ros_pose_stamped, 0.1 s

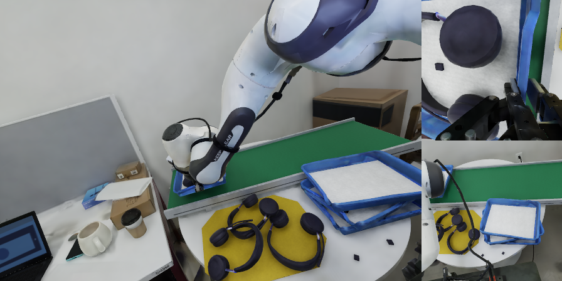R 710 284 125, 39 -11 -92, -90 17 -40, 18. Camera 58 315 599, 90 -17 -40, -28 -93 -24
pose: {position: {x: 0.7096, y: 0.2841, z: 0.1255}, orientation: {x: -0.621, y: 0.756, z: -0.168, w: 0.118}}
gripper: {position: 0.0179}

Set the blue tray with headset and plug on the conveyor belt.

pose: {position: {x: 0.7208, y: 0.2938, z: 0.0995}, orientation: {x: -0.625, y: 0.750, z: -0.168, w: 0.137}}
gripper: {position: 0.0001}
